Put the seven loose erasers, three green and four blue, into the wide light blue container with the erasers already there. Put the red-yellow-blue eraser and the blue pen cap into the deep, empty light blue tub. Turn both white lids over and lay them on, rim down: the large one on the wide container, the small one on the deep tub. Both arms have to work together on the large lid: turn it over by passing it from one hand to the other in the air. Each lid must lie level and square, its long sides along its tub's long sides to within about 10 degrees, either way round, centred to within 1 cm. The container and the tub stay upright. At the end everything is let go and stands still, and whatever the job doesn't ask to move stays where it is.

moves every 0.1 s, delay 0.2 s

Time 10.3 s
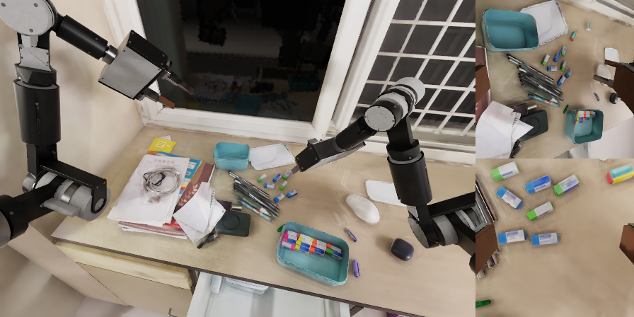C543 R551623368482588543592500539074e613621316 L464573383566571525576438478075e396595330 E500543

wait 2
R500500504499503501500e497500500
R499500512497511504500e488499501
R497501521493519507500e476498501
R496505525489526508500e466496502
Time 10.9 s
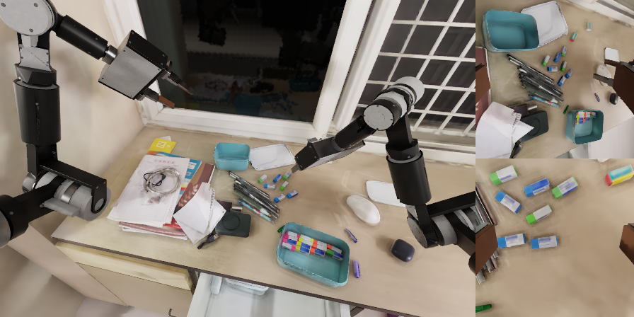C543 R551623370482589543594502534074e611621316 L464573383566571525576438478075e396595330 E500543

R494511524486531508500e459494501
R491519518483533507500e455493498
R488527509481533505500e453492496
R485531499481530501500e455492494
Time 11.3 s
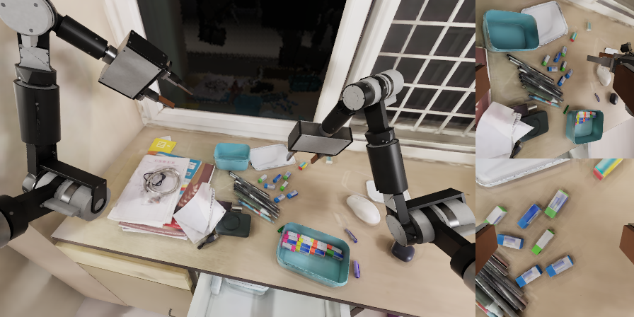C543 R549627380489594533598515491074e597619316 L464573383566571525576438478075e396595330 E500543

R484532490482526498500e459491493
R484529485484520497500e465492493
R486522485488514497500e474493494
R491513490493508498500e485496496
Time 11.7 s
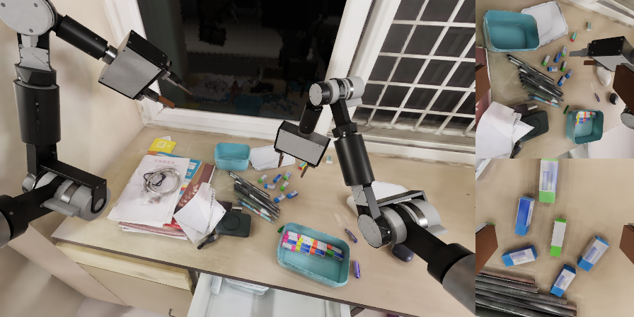C543 R544640378498600509584507446074e579616314 L464573383566571525576438478075e396595330 E500543

R496505496497503499500e494498499
hold
hold
hold
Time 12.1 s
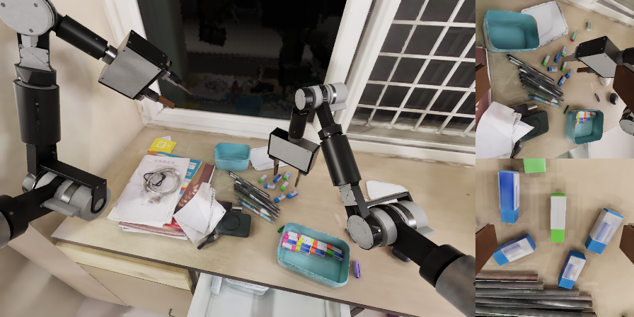C543 R540645375501600500578499437074e573614312 L464573383566571525576438478075e396595330 E500543

hold
R501504500500502500460
R502508500500504500460
R502511499500502500473
R501512500500500500487
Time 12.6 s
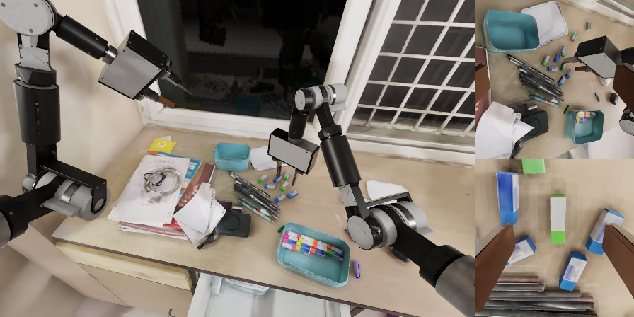C543 R541646375501600500576499436046e573614312 L464573383566571525576438478075e396595330 E500543

R500513500500500500494
R500514499
R500510499
R500507500e507503501
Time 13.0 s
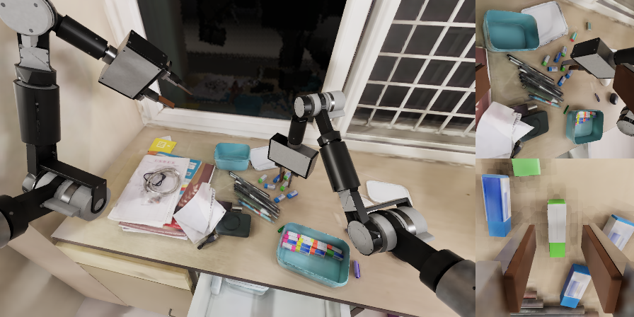C543 R541651375501600500576500435027e573617311 L464573383566571525576438478075e396595330 E500543

R500508500e508504501
R502506500500500500474
R501502500500500500474
R500500500500500500491
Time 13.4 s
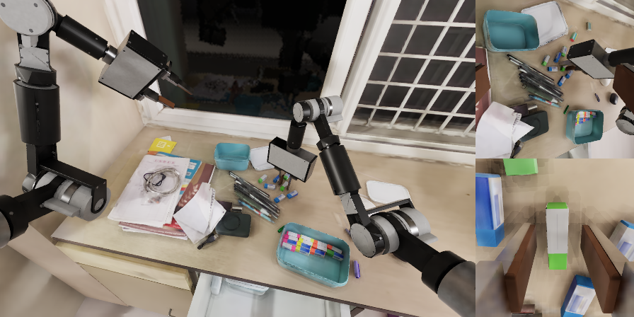C543 R541654374501600500576500435018e575619310 L464573383566571525576438478075e396595330 E500543

R500500500500500500491
R500500500500500500491
R500478500
R500455500
R499471502
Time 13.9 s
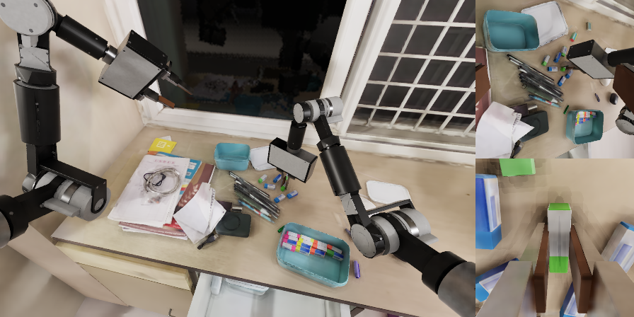C543 R541653374501600500576499435010e575618310 L464573383566571525576438478075e396595330 E500543

R499493501
hold
hold
R499499500e501500501
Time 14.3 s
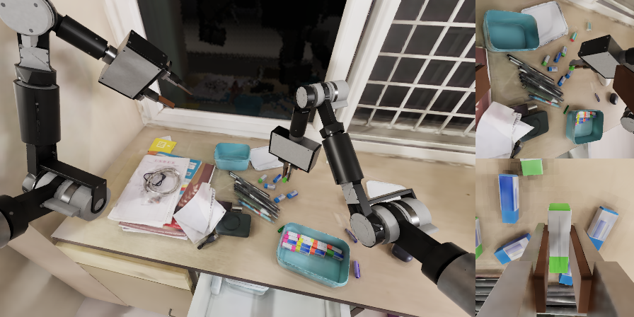C543 R541643374501600500576500435010e575613314 L464573383566571525576438478075e396595330 E500543

R497494500502497501491e504500502
R495488499504494503491e508502502
R492484497506492503491e511502503
R489482493507489503491e514502505
R488481488507485503491e517502505
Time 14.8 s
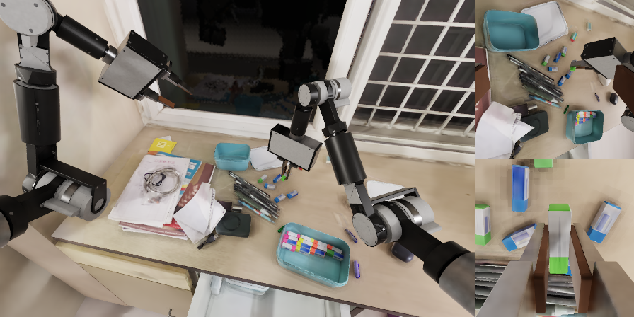C543 R539640374497600504580505440010e577614314 L464573383566571525576438478075e396595330 E500543

R488482482507482502491e519502506
R487485473507480501491e521502506
R489490466506478500491e523502505
R493496459504476498491e524502505
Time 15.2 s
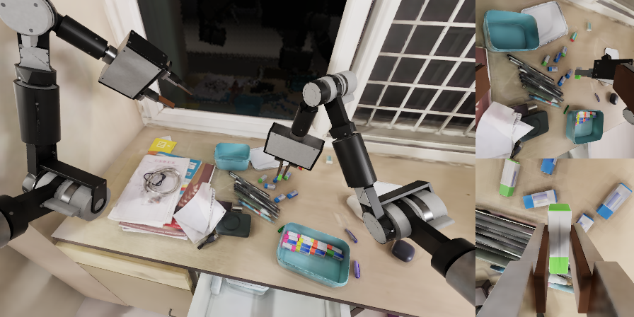C543 R533632367491599513592514462010e584615316 L464573383566571525576438478075e396595330 E500543

R498502454502475496491e523501505
R503508453501476495491e523501504
R508512451499477494491e522501503
R513514454498479493491e520500503
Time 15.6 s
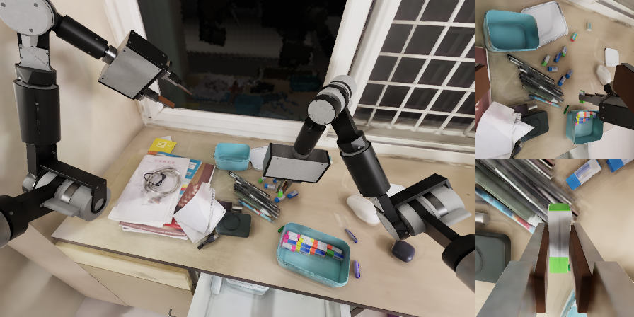C543 R531631348489598514599512498010e594616318 L464573383566571525576438478075e396595330 E500543

R515514459498481493491e518500502
R515513467498485494491e514500501
R513510475498489495491e511500501
R509506485499494497491e506500501
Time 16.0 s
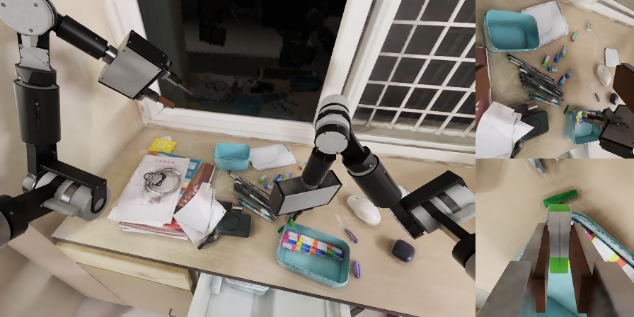C543 R536636329495599509596503529010e602616319 L464573383566571525576438478075e396595330 E500543

R503502495e503500500
hold
hold
hold
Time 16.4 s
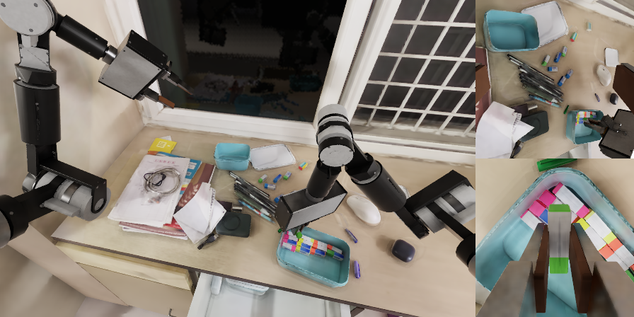C543 R539638324498600507593500536010e605616320 L464573383566571525576438478075e396595330 E500543

hold
R501507500
R501512500
R501514500e495519487
R500514500e493522484
R499514499
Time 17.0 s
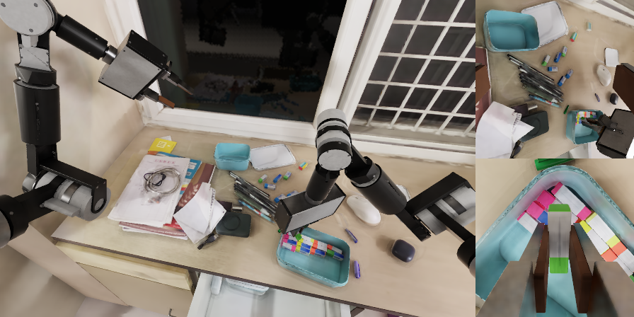C543 R539642324498600508593499536010e606618318 L464573383566571525576438478075e396595330 E500543

R500514500
R501508500e495513490
R501506499499499500504e492513489
R498508498
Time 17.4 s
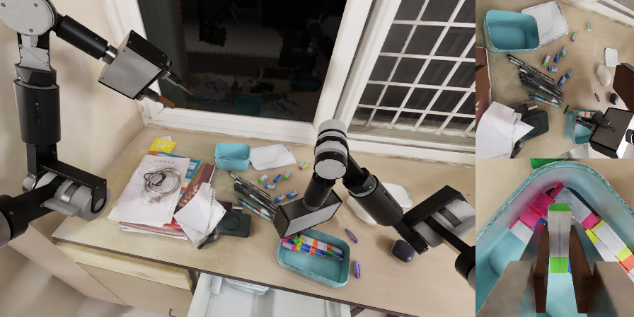C543 R539647324498600508593499536010e605624314 L464573383566571525576438478075e396595330 E500543

R499505500500500500514
R500501500500500500509
R501487500e487501498
R500475500e481496501
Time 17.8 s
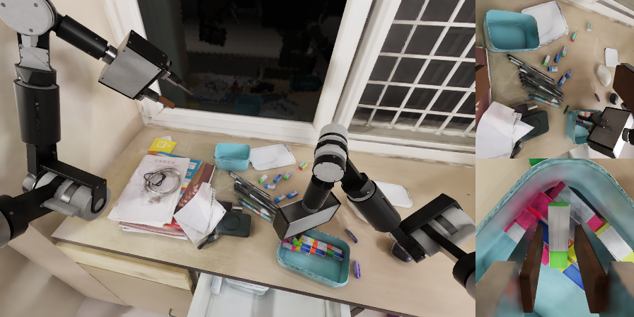C543 R539649324497600507593500537020e603627311 L464573383566571525576438478075e396595330 E500543

R498477499500500500506
R499482500501500500506
R499491500
R499498500
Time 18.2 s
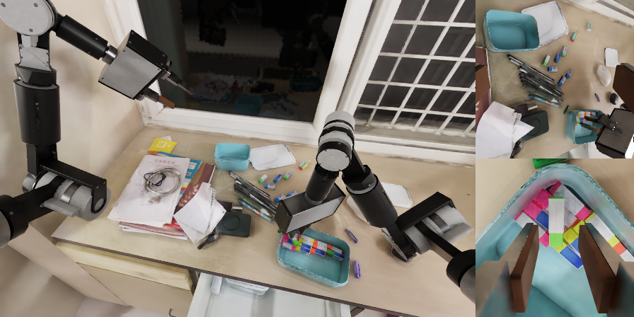C543 R539641324498600507593499537025e598626312 L464573383566571525576438478075e396595330 E500543

hold
hold
R499499504499504501500e498500500
R494497515499513502500e494499500
R489496528500524504500e489497500
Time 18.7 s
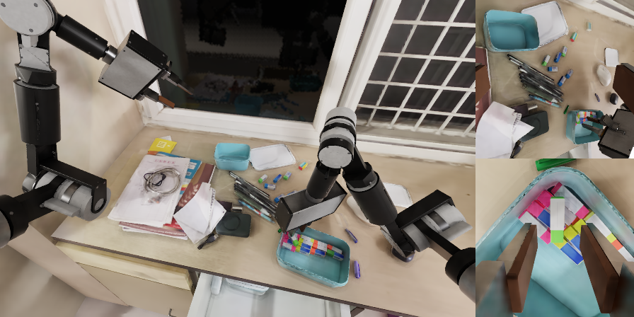C543 R539639324498600507594500535026e596624313 L464573383566571525576438478075e396595330 E500543

R487495539499534505500e484496500
R489496544497540504500e481495500
R492500547497543504500e479494499
R497505545496544502500e479494498
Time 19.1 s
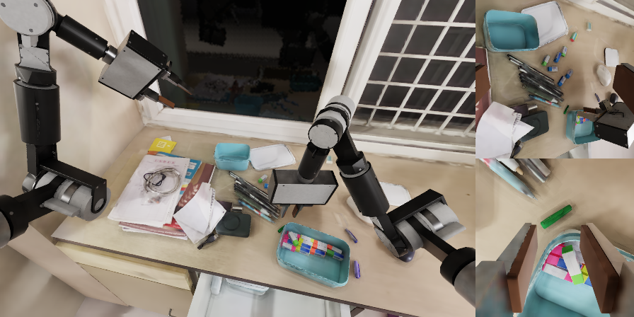C543 R534638338495600507600506493026e591623313 L464573383566571525576438478075e396595330 E500543

R502509538494541500500e479494498
R504512532495537499500e480494498
R504513522496531498500e484495498
R504512515496523497500e487496498
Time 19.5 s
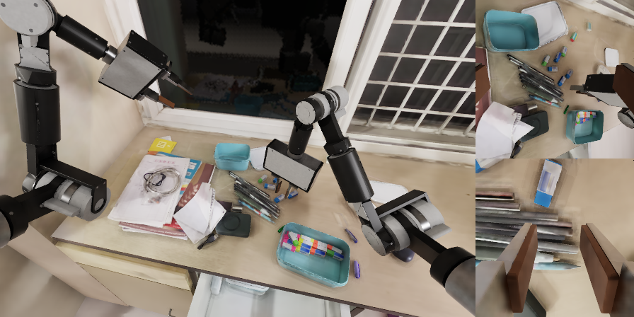C543 R534640357497600504574505433026e583620312 L464573383566571525576438478075e396595330 E500543

R503508508497513498500e492497499
R500502502499504500500e498499500
hold
hold
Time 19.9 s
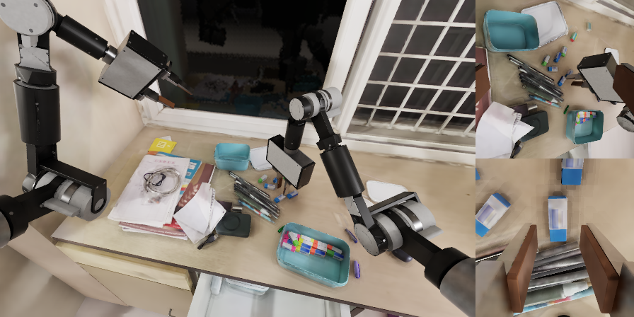C543 R535644362501600500552499414026e578619312 L464573383566571525576438478075e396595330 E500543

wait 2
R500506500
R501513500
R501515499500499500500
R500514498
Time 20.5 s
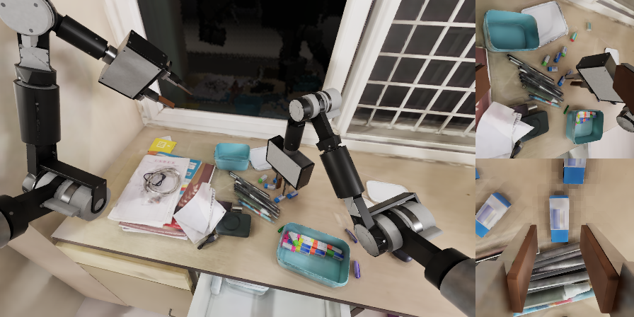C543 R535646362500600500552500414026e578620311 L464573383566571525576438478075e396595330 E500543

R500514499500498500500
R501512499
R501510499
R500510500
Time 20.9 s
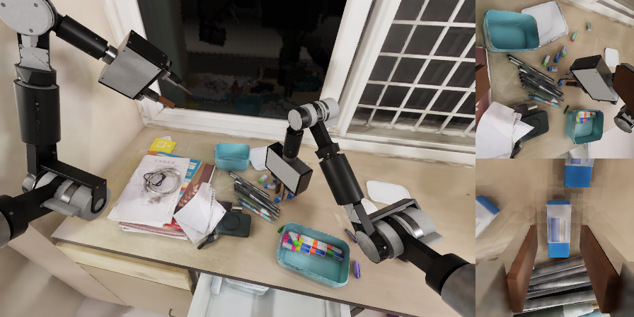C543 R535652362500600500553500415026e579623309 L464573383566571525576438478075e396595330 E500543

R500506500499500500475
R500502499499500500475
R500500500500500500487
R500500500500500500487
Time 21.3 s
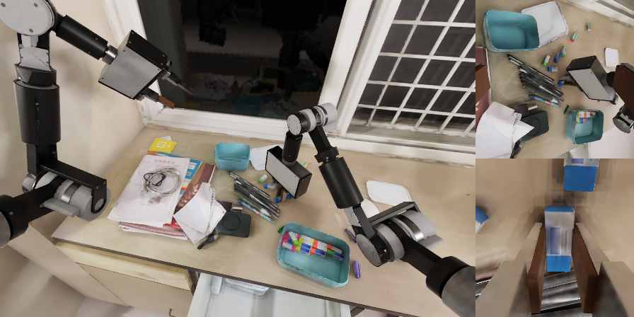C543 R535655362500600500553499415014e579624308 L464573383566571525576438478075e396595330 E500543

R500500500500500500487
R500477500
R500455500
R499471501
R499493501
hold
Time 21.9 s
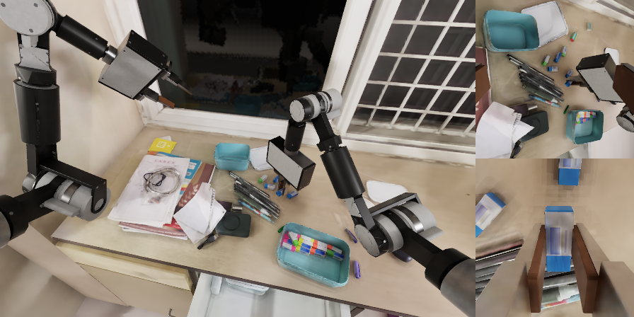C543 R535644362500600499553499416014e578619311 L464573383566571525576438478075e396595330 E500543

hold
R499498500501499500490e501500501
R497494499502495501490e504500502
R494489497504491502490e507499504
R491485494506487503490e511499505
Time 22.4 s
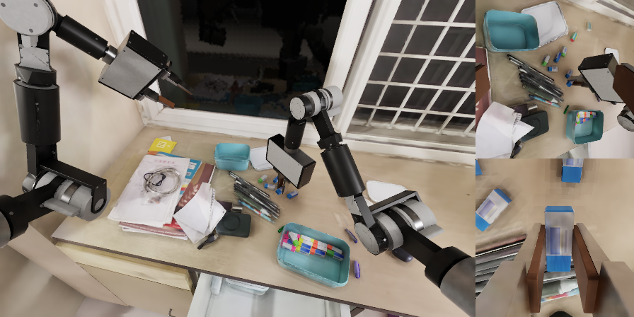C543 R534643362500600500555501417014e579618312 L464573383566571525576438478075e396595330 E500543

R490482490507483504490e515499506
R490482484508480503490e517498507
R490484477508476502490e519497508
R492486470507473501490e521496509
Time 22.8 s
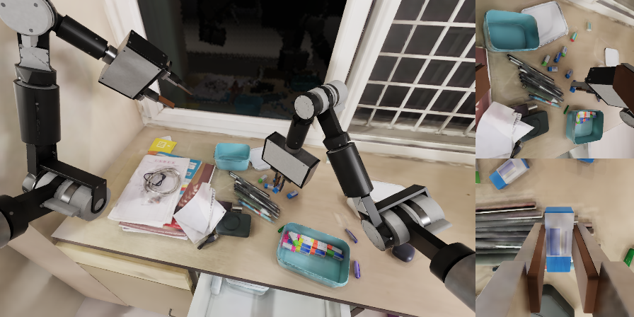C543 R530636358494599509572511432014e584618314 L464573383566571525576438478075e396595330 E500543

R496491464506472499490e522495509
R500497458505470497490e522495508
R506503454503470495490e522495508
R512508453502471494490e522495507
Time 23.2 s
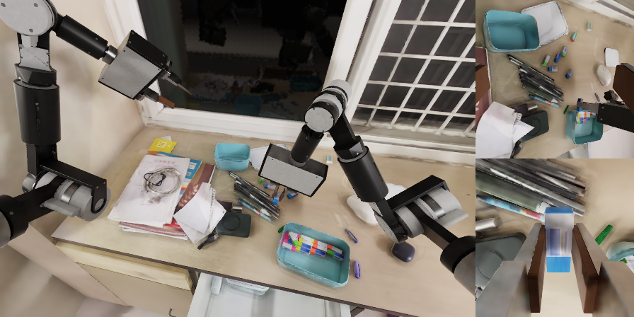C543 R527631343488598514594516469014e593616318 L464573383566571525576438478075e396595330 E500543

R517510453501472493490e522495506
R521512456499475493490e519495505
R523512461498478493490e517496504
R522511468498482493490e514496503
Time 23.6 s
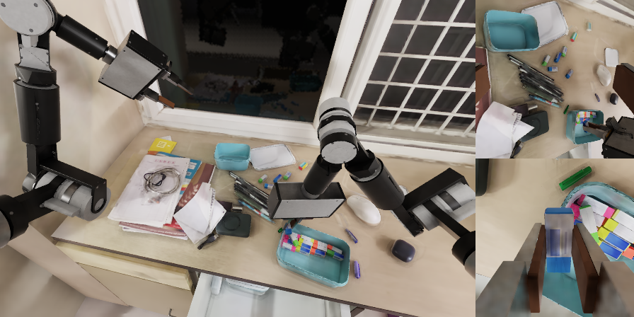C543 R533634322491599511599508512014e602614320 L464573383566571525576438478075e396595330 E500543

R516508478499487495490e510497502
R510505488499493497490e506498501
R504502496e503499501
hold
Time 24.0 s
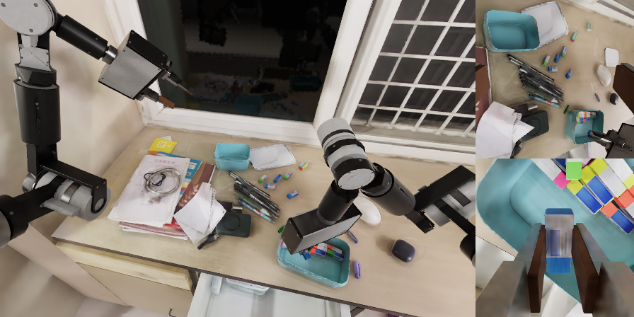C543 R541638310497600507594500535014e607613322 L464573383566571525576438478075e396595330 E500543

hold
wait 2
R500506500
R500512500
R501514500e498523486
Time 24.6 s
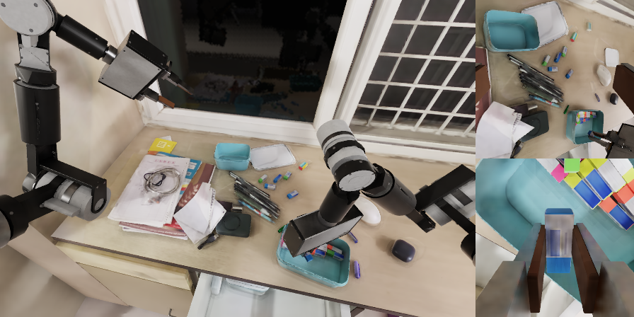C543 R542639310498600507593500536014e608613321 L464573383566571525576438478075e396595330 E500543

R501514500e495528482
R499511498
R500510499
R500513500e497519486
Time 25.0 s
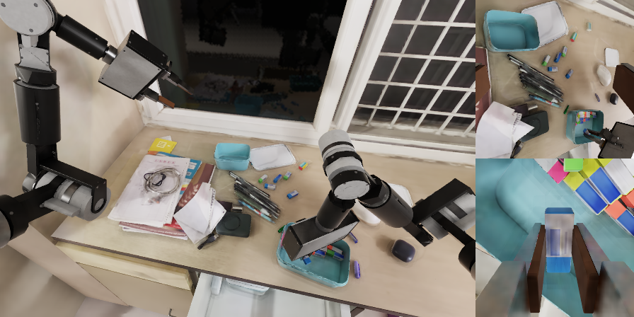C543 R542644310498600507593499536014e607621317 L464573383566571525576438478075e396595330 E500543

R500514500e496523482
R499514499
R500510500
R501507500500500500504
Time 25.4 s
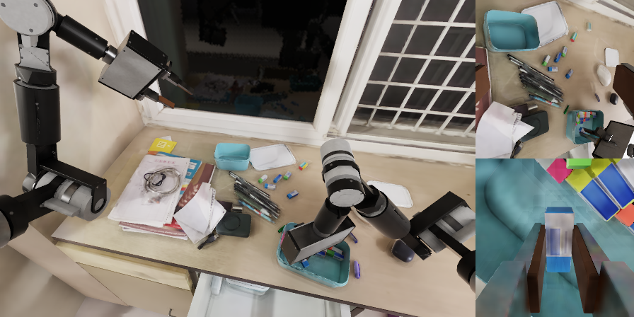C543 R542650310498600507593499536014e607627312 L464573383566571525576438478075e396595330 E500543

R500508500e496514488
R500505500500500500514e493515487
R499501498500500500508
R500487499
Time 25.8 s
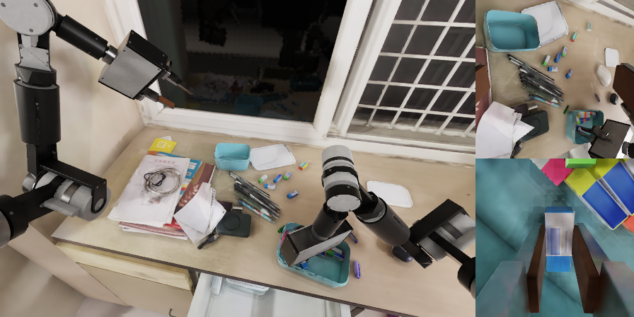C543 R542653310498600507593499536018e607630309 L464573383566571525576438478075e396595330 E500543

R500475500
R499469501e479491506
R499481500e489493505 Le500500500
R497496500e504492507 Le500500500
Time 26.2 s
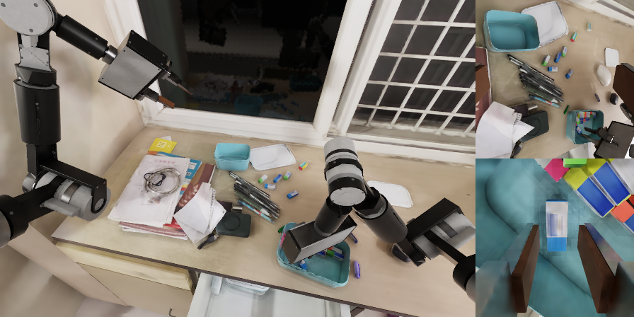C543 R542646310499600507593499536023e603629310 L464573383566571525576438478075e396595330 E500543

R500485501
R501485500
R499495500
hold
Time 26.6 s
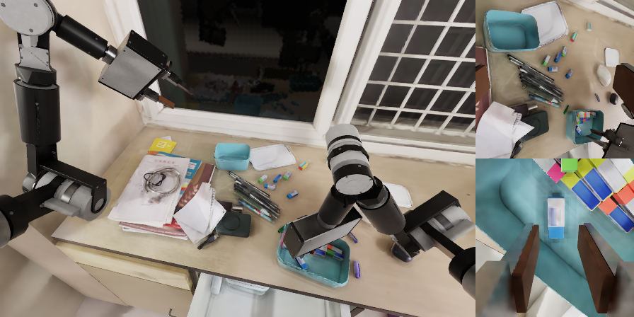C543 R542640310498600507593499536023e600625313 L464573383566571525576438478075e396595330 E500543

hold
R498500504499503501500e501500500
R494498516497512504500e503499501
R491496531495523506500e504498502
R491496544493533507500e505497503
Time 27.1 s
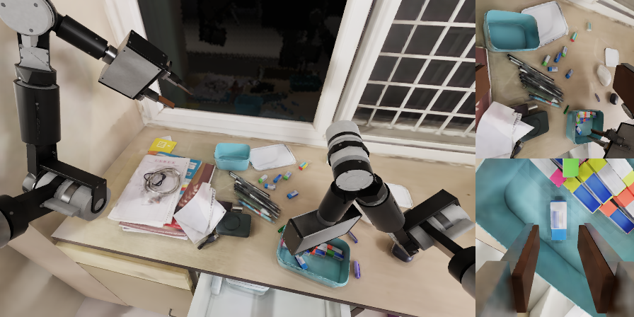C543 R541639312497600506595501531023e600624313 L464573383566571525576438478075e396595330 E500543

R494497556491540508500e507496503
R500499563490543508500e508496503
R506503566489544508500e508496503
R512507565488543507500e508495503
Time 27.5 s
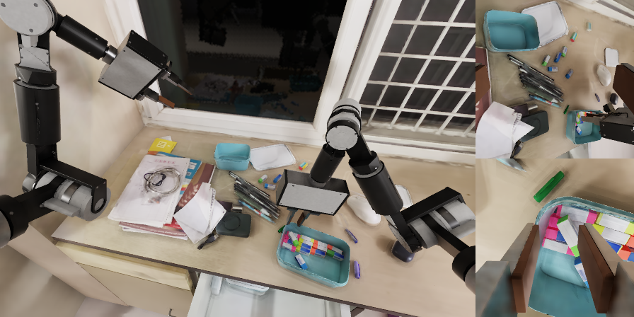C543 R537638333486599499597513478023e602623315 L464573383566571525576438478075e396595330 E500543

R517509556488539505500e507495504
R519511548490534503500e506496503
R517511535492525502500e505497502
R510507519495514502500e503498501
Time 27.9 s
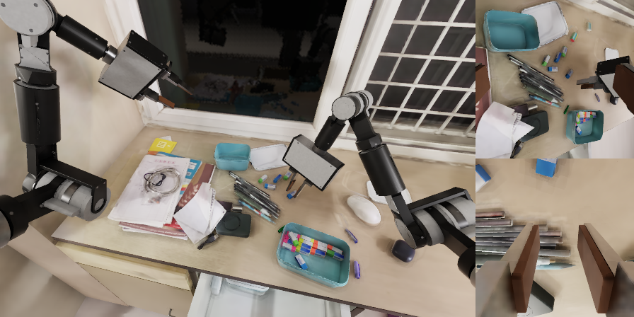C543 R542641359475597495563512423023e605621316 L464573383566571525576438478075e396595330 E500543

R504502507498505501500e501499500
hold
hold
hold
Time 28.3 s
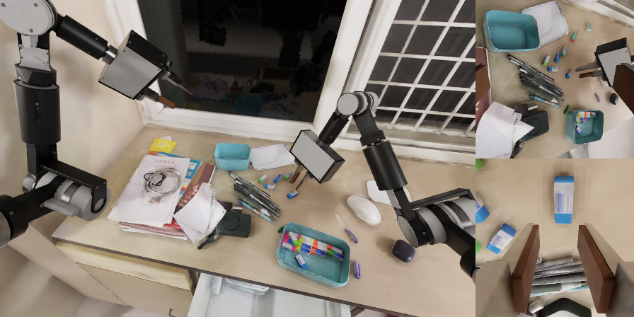C543 R546643366472596494547508412023e606620316 L464573383566571525576438478075e396595330 E500543

hold
R500506500500499500507
R501512499500499500507
R501515499
R501515499
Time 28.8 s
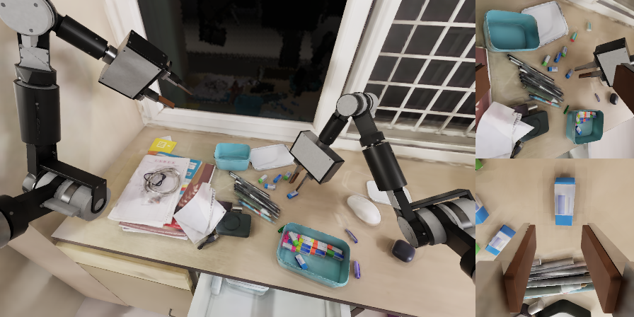C543 R546645366472596494548508413028e606621316 L464573383566571525576438478075e396595330 E500543

R501514499500499499500e494510492
R501512499e493509493
R499510499
R500510500
